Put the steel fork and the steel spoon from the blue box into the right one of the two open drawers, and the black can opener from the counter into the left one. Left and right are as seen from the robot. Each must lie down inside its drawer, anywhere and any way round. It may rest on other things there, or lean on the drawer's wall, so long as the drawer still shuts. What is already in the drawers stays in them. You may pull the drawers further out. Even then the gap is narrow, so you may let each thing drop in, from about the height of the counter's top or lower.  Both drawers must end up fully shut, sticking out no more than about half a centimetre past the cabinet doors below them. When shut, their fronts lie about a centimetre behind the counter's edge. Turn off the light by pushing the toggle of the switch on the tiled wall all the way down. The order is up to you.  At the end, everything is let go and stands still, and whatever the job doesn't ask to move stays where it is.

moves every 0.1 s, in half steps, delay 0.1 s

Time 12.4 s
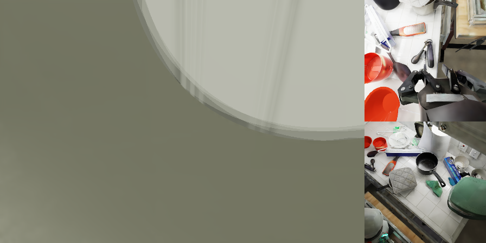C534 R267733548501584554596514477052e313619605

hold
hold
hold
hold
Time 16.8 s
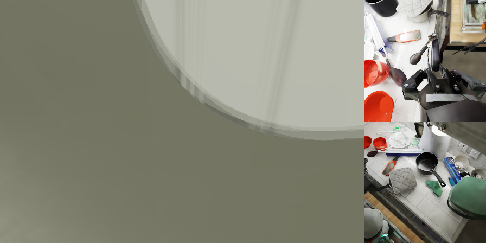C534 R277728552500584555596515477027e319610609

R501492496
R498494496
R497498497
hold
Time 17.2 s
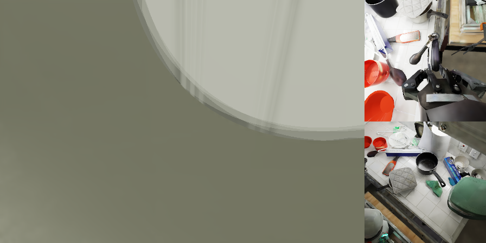C534 R277727552500584554596514477027e319609609

hold
hold
hold
hold
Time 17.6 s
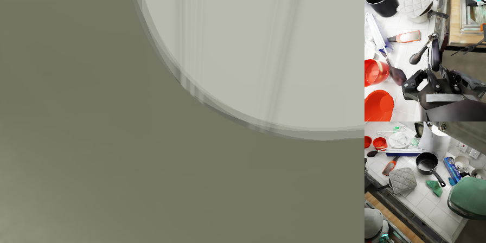C534 R277727552500584554597514478027e319609609

hold
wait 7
R518496522500498494490
R534488546498494490490
R543484566497492489490
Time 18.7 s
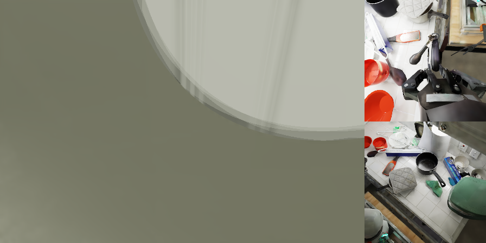C534 R278727552502584554597511478027e320608610

R551474584495492488490
R557470592492490490490
R562468596491488492490
R551474581493490496490
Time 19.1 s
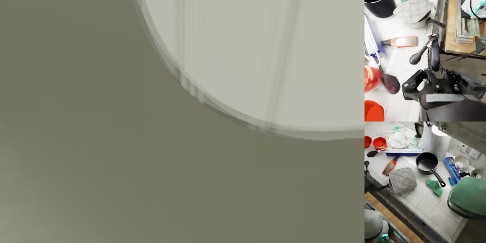C534 R284725561508584554598503481027e322604615

R552474582493490496490
R555476582491488495490
R560476589490488493490
R548480578491490498490
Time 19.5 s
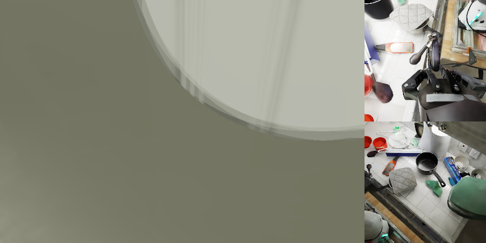C534 R292722572513585551599494485027e331595622

R547480583491490498490
R550480585493488496490
R556480591491488495490
R545484578493490499490
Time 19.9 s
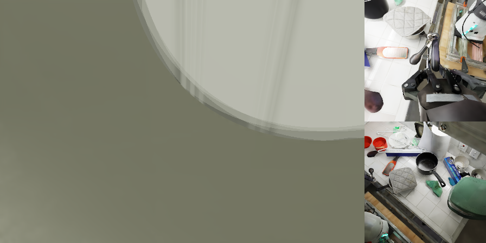C534 R298719581517585549599487488027e341589626

R544486583493490499490
R546486587491490498490
R550488594490488496490
R538490583492490500490
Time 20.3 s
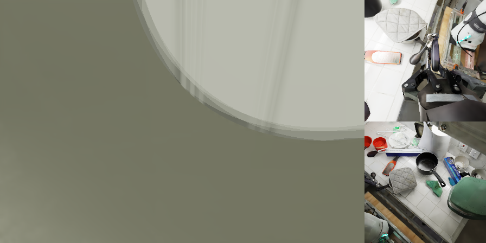C534 R306718590522586547598479493027e353584628

R538494586492490500490
R540498590491490498490
R546502595490490493490
R535502580491492498490
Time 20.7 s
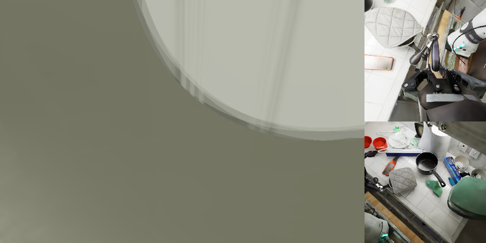C534 R313717600527586544596472498027e367582629

R537508582490492499490
R540514581489490498490
R546520590487488494490
R537518576490490496490
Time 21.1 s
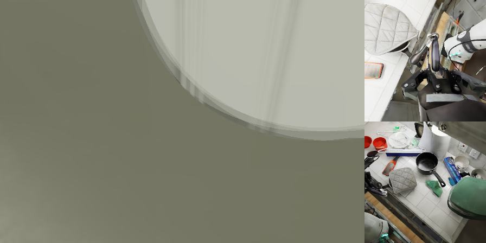C534 R320718612533586539593463503027e376582630

R532528578489490498490
R530538578486488498490
R533550583483488495490
R528542571486490498490
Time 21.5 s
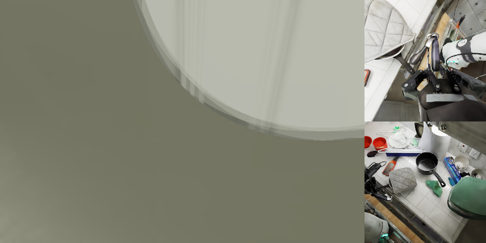C534 R324721620536586536590458509027e380582632

R523552567486490495490
R519562566483488492490
R518574570480486490490
R513562557484490491490
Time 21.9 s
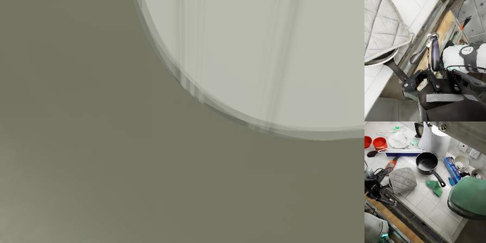C534 R328728628539587530587455518027e379582633

R511574550482488487490
R508582545479486484490
R503570535482488487490
R501570528482490490490
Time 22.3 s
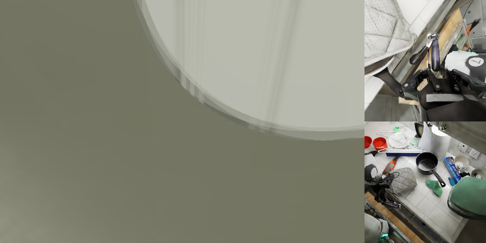C534 R330738636545587522582450528027e366582635

R494568522481490494490
R484570521485488502490
R483572519488490508490
R485566516494492513490
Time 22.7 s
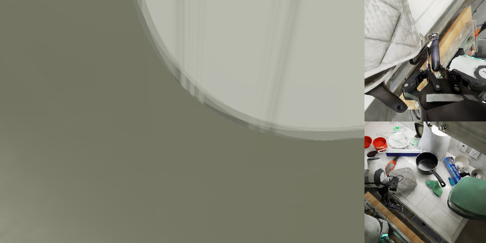C534 R329745638546587518580451534027e354583638

R488558511499494516490
R490542505501498514490
R497526500502500510490
R500514497500502506514
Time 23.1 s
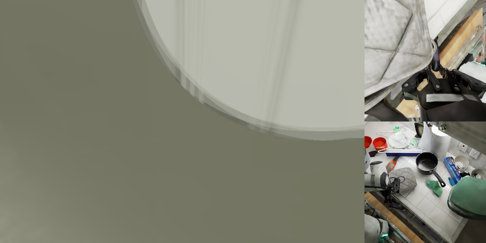C534 R328752640541589518581455538027e344586642

R499508499500502506512
R499506499500502506511
R499506499500502506505
R503506500
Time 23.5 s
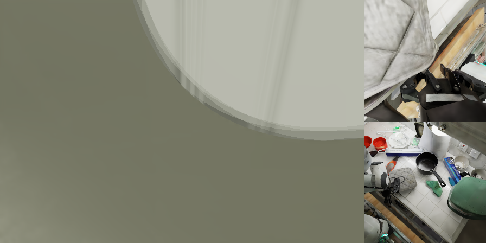C534 R327753640540590518581456538038e343586642

R507506498
R508504497
R508502497
R506500497
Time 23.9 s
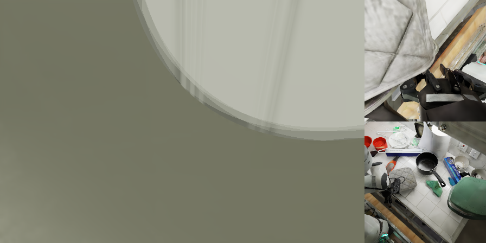C534 R327754640539590518582457537038e343586642

hold
hold
R497464489510490501462
R496428478520480502462
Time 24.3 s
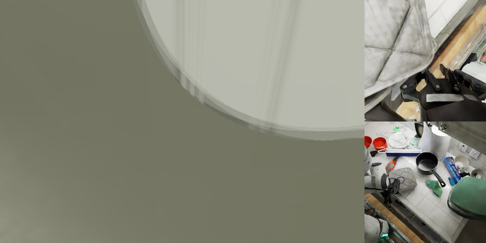C534 R328754640539590518582457538037e344586642

R491394457524470500464
R481368440524466503475
R470366417516462503484
R466374400506460503494
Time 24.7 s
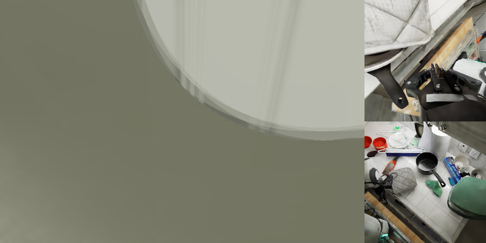C534 R326741631536587533576452544000e358583635

R468402395499464499500
R472428397493470496500
R478448399491474492500
R481470399491474489500
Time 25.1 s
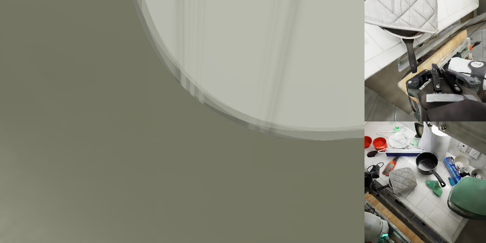C534 R320730618526588539570455555000e370582632

R480486396489472488500
R482498392489472485500
R481524399491472483500
R478544408492472485500
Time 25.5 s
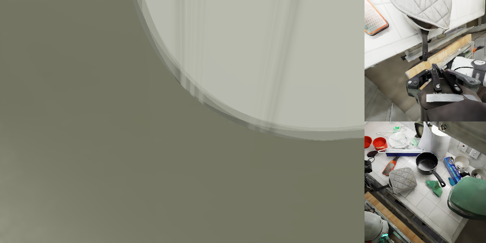C534 R317729607522590539564457564000e367582630

R479558419494474486500
R487552434494482489500
R493552451495488490500
R497548462497494492500
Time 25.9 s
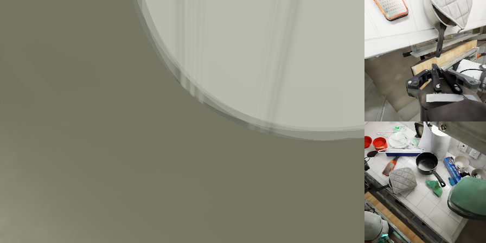C534 R314736598520590539553457573000e352585628

R496546472500496494500
R496542478498496496500
R496536480
R496530483
